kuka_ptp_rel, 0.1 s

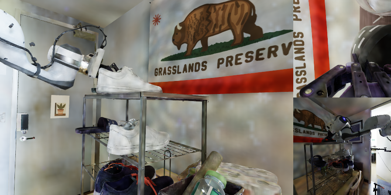R joints 6 5 19 -92 -73 140 -13, 728 220 706, 93 -24 -27, -27 5 -96, 9. Camera 276 -504 605, 64 76 2, 76 -64 3

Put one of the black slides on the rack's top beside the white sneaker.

PTP_REL {A1 0.01, A2 -0.05, A3 -0.05, A4 -0.11, A5 -0.11, A6 0.12, A7 0.08}
GRIP(0.2)
